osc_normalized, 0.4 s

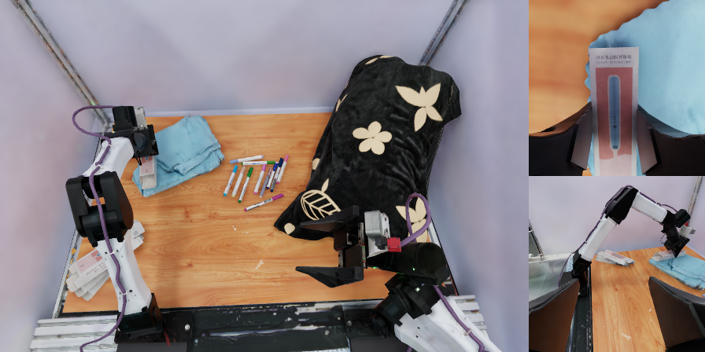R 126 -67 336, 14 96 24, 99 -14 -1, 81. L 545 408 47, 57 12 -81, 19 -98 -2, 48. Camera -34 21 902, 49 -2 -87, -2 -100 1

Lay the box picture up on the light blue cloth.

[0.002, 0.000, 0.001, 0.001, -0.008, 0.000, -0.86, 0.000, 0.005, 0.000, -0.009, 0.002, 0.003, 0.16]
